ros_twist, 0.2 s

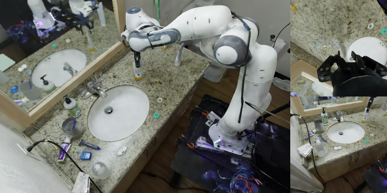R 629 -87 155, -3 0 -100, -54 84 1, 52. Camera 209 555 974, 27 -46 -85, -87 -50 0

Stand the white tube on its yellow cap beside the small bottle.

twist: {linear: {x: -0.001, y: -0.001, z: -0.052}, angular: {x: 0.01, y: -0.01, z: 0.00}}
gripper: {position: 0.052}
